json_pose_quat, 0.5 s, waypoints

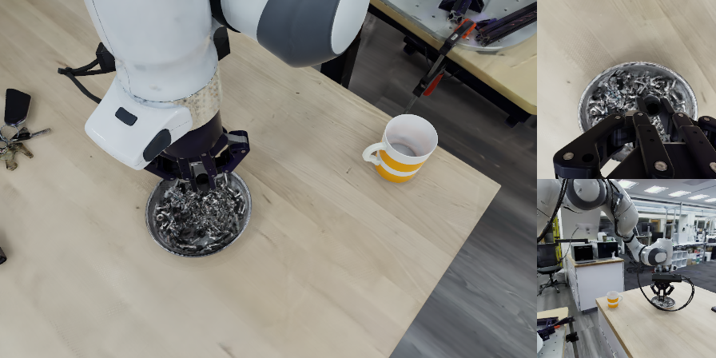R 665 92 68, 2 0 -100, -84 54 -2, 21. Camera 759 337 548, -30 -35 -89, -75 66 -1
{"arm": {"position": [0.665, 0.092, 0.068], "rotation": [0.011, -0.480, 0.877, -0.004], "gripper": 0.021}}

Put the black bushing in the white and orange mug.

{"arm": {"position": [0.574, 0.138, 0.135], "rotation": [-0.001, -0.487, 0.873, -0.001], "gripper": 0.000}}
